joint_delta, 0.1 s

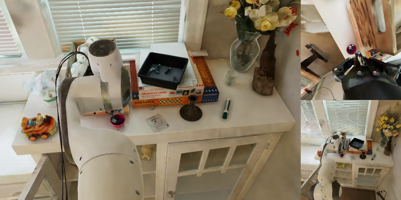R joints 13 18 -24 -81 3 115 117, 722 -109 497, 28 -10 -95, 77 -57 29, 13. Camera 84 -11 1170, 67 -23 -71, -33 -94 0

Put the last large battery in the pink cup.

R511483498463508525557487
